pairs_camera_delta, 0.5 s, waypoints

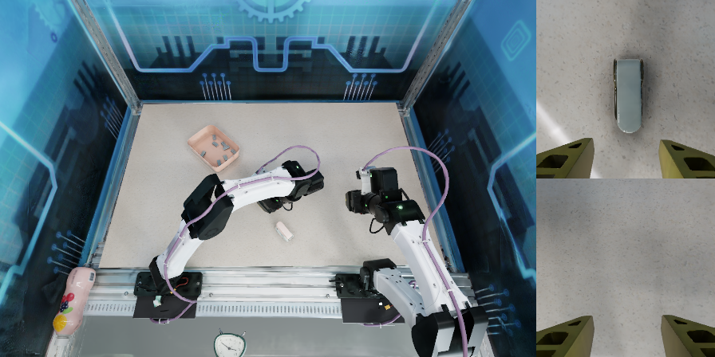R 277 59 900, -7 -8 99, 99 -10 6, 42. L 1 66 976, -36 16 92, 66 -66 37, 42. Camera 944, 0 -50 -86

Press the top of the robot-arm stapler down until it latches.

R: position x=+0 y=+0 z=+0 grip=+1 | L: position x=+10 y=+2 z=-13 rotation rx=+0.0 ry=-0.8 rz=-0.2 grip=+1
